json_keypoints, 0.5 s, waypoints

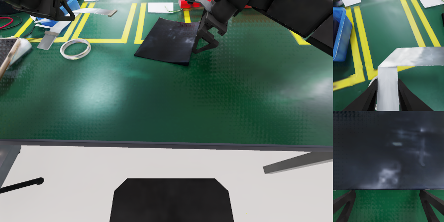R 654 -76 21, 11 43 -90, 97 -26 0, 100. L 653 306 97, 61 -18 -77, -28 -96 0, 31. Base. Camera 220 27 321, 50 0 -87, 0 -100 0
{"right": {"points": [640.7, -127.8, 128.7, 596.7, -60.7, 21.3, 712.2, -92.0, 21.1]}, "left": {"points": [579.5, 328.2, 188.9, 645.6, 281.5, 96.7, 660.1, 330.6, 96.5]}, "base": [0.0, 0.0, 0.000]}

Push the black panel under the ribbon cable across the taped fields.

{"right": {"points": [644.5, -112.8, 128.8, 600.5, -45.7, 21.3, 716.3, -77.2, 21.2]}, "left": {"points": [580.0, 327.1, 188.6, 646.8, 283.2, 96.2, 659.9, 327.5, 96.1]}, "base": [0.0, 0.0, 0.001]}
